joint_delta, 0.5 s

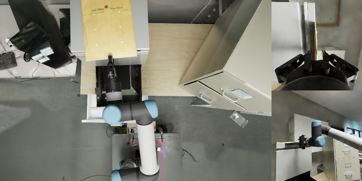R joints -173 -78 52 25 92 -270, 669 204 685, 100 8 2, -2 -1 100, 38. Camera 473 91 1502, 6 0 -100, -1 -100 0

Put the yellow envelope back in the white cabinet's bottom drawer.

R498525472506497499462
